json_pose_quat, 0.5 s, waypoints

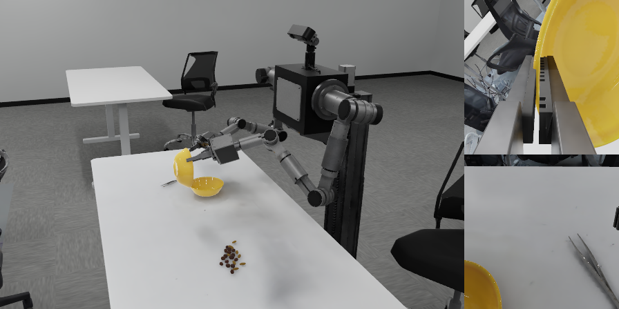R 454 -239 140, 91 24 -34, 22 -97 -10, 92. L 539 116 259, 92 -28 -29, -40 -65 -64, 3. Camera 940 1680 869, -32 -88 -34, -94 34 0
{"right": {"position": [0.454, -0.239, 0.140], "rotation": [0.105, -0.816, -0.063, -0.565], "gripper": 0.092}, "left": {"position": [0.539, 0.116, 0.259], "rotation": [0.131, -0.698, 0.395, -0.583], "gripper": 0.003}}

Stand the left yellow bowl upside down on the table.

{"right": {"position": [0.508, -0.031, 0.215], "rotation": [0.147, -0.686, -0.212, -0.680]}, "left": {"rotation": [0.130, -0.698, 0.395, -0.583], "gripper": 0.000}}
